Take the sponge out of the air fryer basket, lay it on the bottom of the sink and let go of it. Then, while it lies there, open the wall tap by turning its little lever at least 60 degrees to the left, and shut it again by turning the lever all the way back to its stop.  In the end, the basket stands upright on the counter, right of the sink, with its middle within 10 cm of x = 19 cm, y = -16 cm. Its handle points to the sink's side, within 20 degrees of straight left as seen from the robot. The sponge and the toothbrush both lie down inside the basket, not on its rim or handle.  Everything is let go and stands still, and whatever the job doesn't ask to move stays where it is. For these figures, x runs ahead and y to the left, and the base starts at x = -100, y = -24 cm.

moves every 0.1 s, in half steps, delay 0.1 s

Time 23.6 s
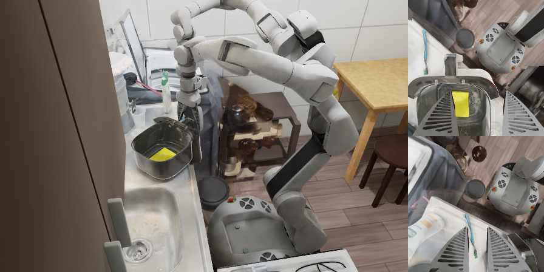C539 R478734616499600500559500419040e529633663 L484726550500600500577500436110e529602489 E500530

B522506500
B522506500
B522506500
B523506501
B523506501
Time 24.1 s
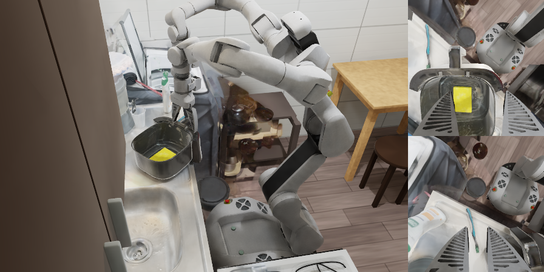C539 R472734613499600500559500419040e523633661 L478726548500600500577500436110e523602487 E500530

B523506501
B522506500
B522506500
B522505500
B522505500
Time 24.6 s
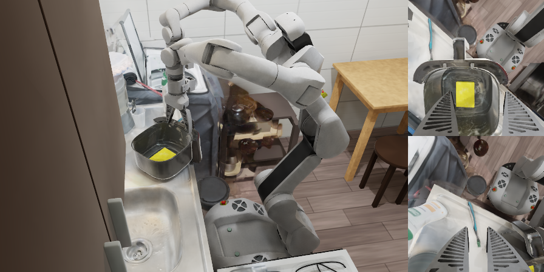C539 R466734611499600500559500419040e517633658 L472726546500600500577500436110e517602484 E500530

B522505501
B522506501
B522506500
B523506500
B523506501
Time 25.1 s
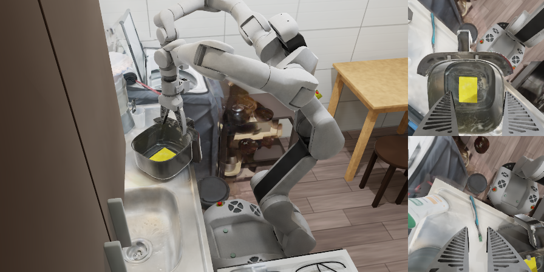C539 R460734609499600500559500419040e511633656 L466726544500600500577500436110e511602482 E500530

B523506501
B522506500
B522506500
B522506500
B522505501
